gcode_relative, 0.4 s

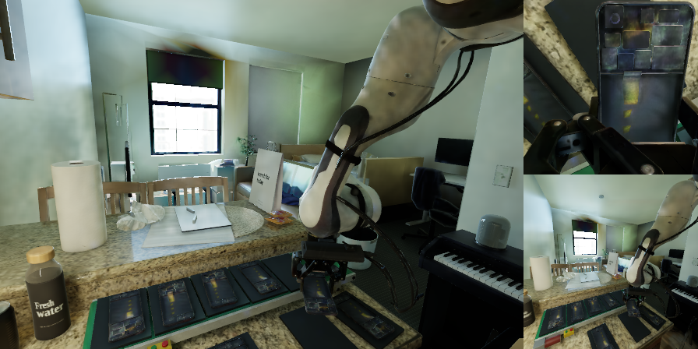R 437 30 111, 1 1 -100, 51 86 2, 76. Camera -20 470 547, 85 -48 -20, -48 -87 4

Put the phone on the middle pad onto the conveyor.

G91 G1 X49.2 Y-13.0 Z-0.1 A0.1 B0.1 C-40.2 S62.3
